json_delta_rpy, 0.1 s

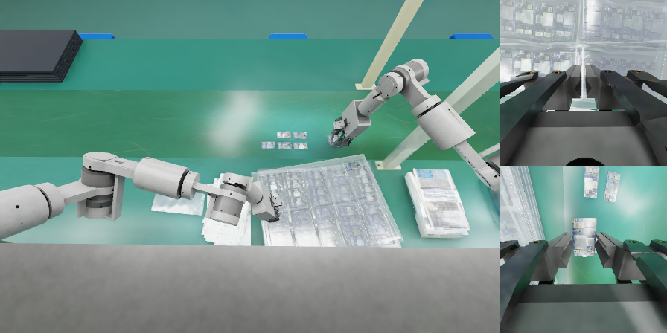R 635 -324 116, 19 5 -98, 98 6 20, 33. L 342 -78 89, 7 -34 -94, -98 -19 0, 6. Base. Camera 107 2 898, 46 1 -89, 1 -100 -1

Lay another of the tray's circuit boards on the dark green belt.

{"right": {"position": {"x": 23.3, "y": 11.9, "z": -2.9}, "rotation": {"roll": 0.7, "pitch": -1.8, "yaw": -0.9}, "grip": 0.36}, "left": {"grip": 0.00}}
